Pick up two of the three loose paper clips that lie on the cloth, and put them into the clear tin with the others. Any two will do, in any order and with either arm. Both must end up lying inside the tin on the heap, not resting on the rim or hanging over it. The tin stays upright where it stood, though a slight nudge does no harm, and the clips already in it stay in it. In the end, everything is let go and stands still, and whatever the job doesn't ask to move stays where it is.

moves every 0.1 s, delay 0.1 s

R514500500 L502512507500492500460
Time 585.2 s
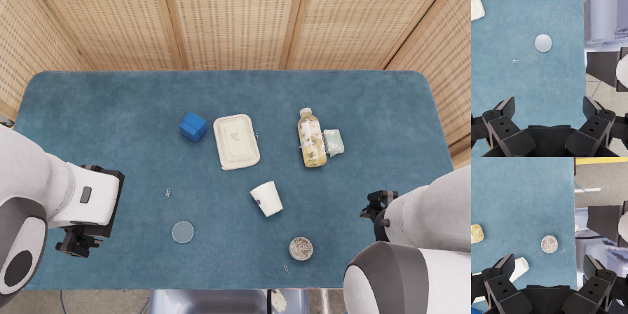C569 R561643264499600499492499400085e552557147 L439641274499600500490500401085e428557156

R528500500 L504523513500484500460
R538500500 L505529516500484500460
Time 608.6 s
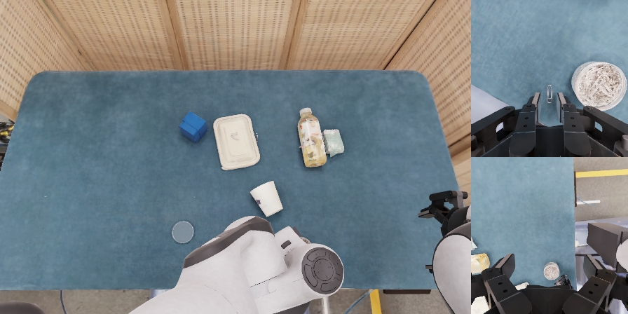C569 R588643264499600499492499400085e553554153 L534709251500600500583500555021e464561219

L500505501
L501506500
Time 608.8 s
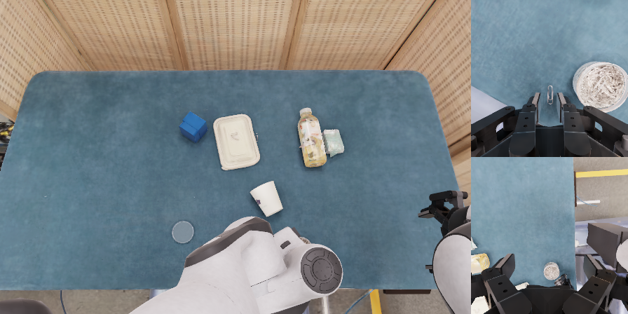C569 R588643264499600499492499400085e553554153 L534710251500600500583500555021e465562220

L501505500
L500504500
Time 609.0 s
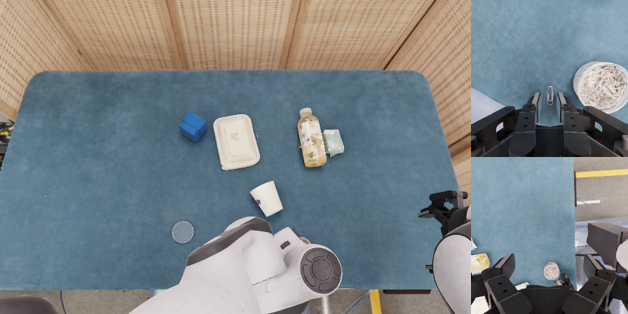C569 R588643264499600499492499400085e553554153 L534711251500600500583500555021e465562220

L500503501
L500503500
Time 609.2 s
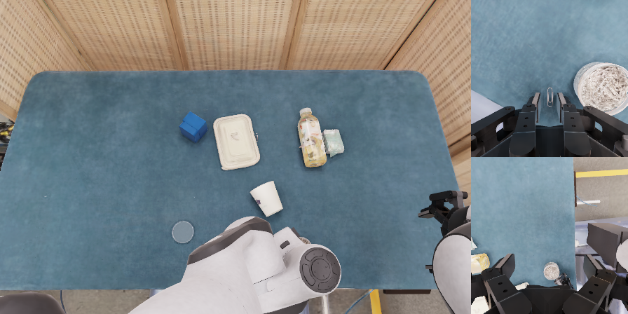C569 R588643264499600499492499400085e553554153 L534712251500600500583500555021e466563221

L501504500e506501496
L501502500e506501494
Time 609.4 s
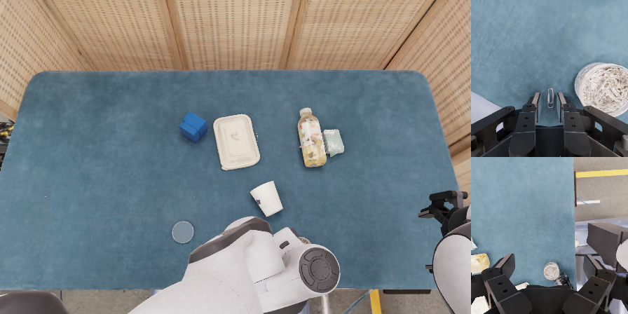C569 R588643264499600499492499400085e553554153 L534713251500600500583500555021e466563220

L500500500
hold
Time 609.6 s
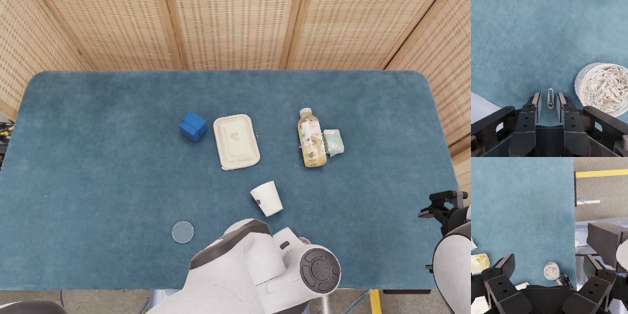C569 R588643264499600499492499400085e553554153 L534713251499600500583500555021e467563219

hold
hold
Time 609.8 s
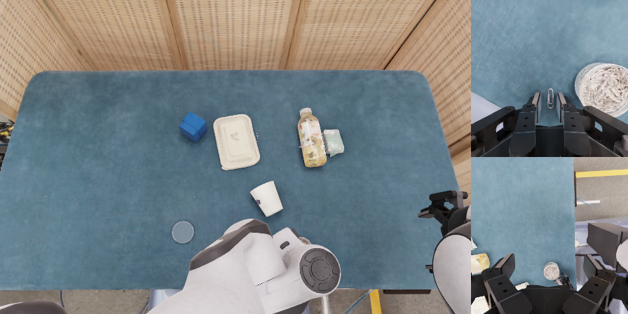C569 R588643264499600499492499400085e553554153 L534713251499600500583500555021e467563219

L500501500
L500502500
L500502500
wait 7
L500502500500500500479
L500502500500500500479
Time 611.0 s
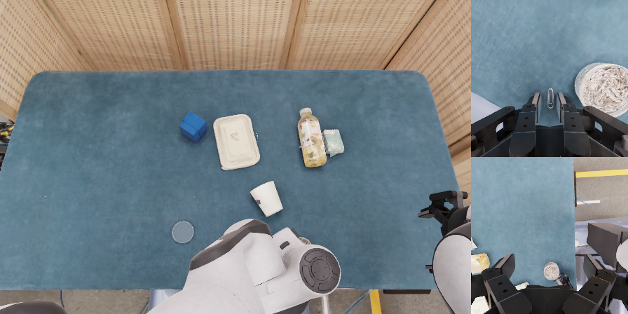C569 R588643264499600499492499400085e553554153 L534713251499600500583501555020e467563219

L501503501500500500482
L501503501500500500491
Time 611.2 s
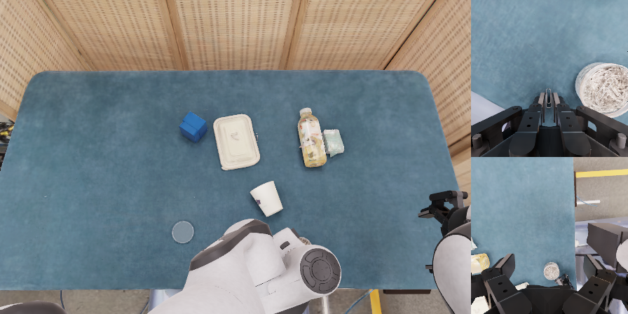C569 R588643264499600499492499400085e553554153 L534713251499600500583501555008e467563219

L501503501500500499494
L501503501500500499494
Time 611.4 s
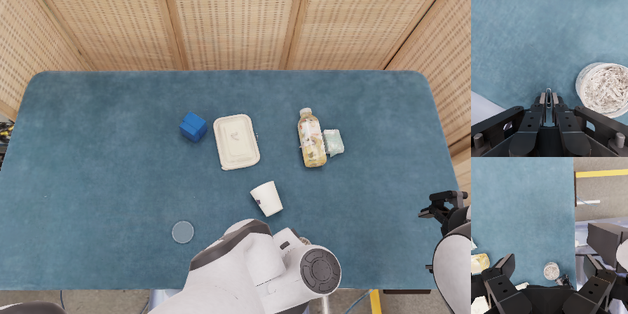C569 R588643264499600499492499400085e553554153 L534713251499600500584501555006e467563219

L501503501500500499494
L501503501
L501503501
L501503501
L501496501
L501489501
L501479501
L499474498
